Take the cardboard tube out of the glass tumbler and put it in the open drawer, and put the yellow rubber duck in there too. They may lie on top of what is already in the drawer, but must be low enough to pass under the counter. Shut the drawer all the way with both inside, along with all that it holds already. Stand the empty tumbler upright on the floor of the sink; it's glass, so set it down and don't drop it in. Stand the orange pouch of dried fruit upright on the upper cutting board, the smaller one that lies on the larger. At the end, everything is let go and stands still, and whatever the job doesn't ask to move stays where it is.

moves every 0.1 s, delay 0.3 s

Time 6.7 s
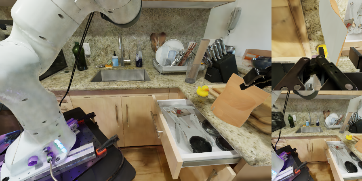C528 R603545340502582558400500503051e487476331

hold
hold
hold
hold
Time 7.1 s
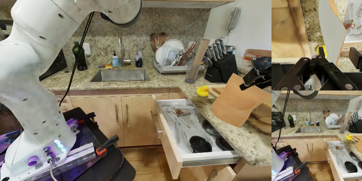C528 R603546340502582557400500503051e487476331

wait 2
R502500500500500500460
R502500500500500500460
R502500500500500500460
R502500500500500500462
R502500500500500500471
R502500500500500500481
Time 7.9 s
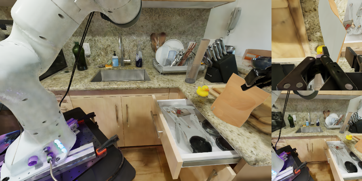C528 R603546340502582557400500503033e487476331

R501500500500500500489
R501500500500500500492
R501500500500500500493
R501500500500500500494
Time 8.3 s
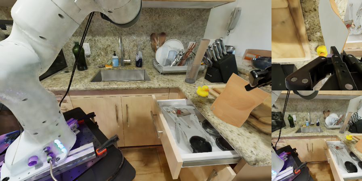C528 R603546340502582557400500503007e487476331

R501500500500500500494
hold
hold
R500488499
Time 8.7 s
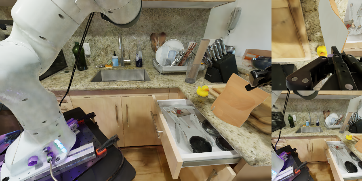C528 R603546340502582557400500503005e487476331

R500477499
R503459501501502500494
R504445503501505501494
R515449509502515502494
R525459513502524502494
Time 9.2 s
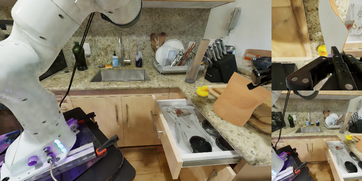C528 R604544340502583556400501503005e487476331

R534476518502531502494
R541488522502535501494
R544495526503538501494
R545498526503539501494
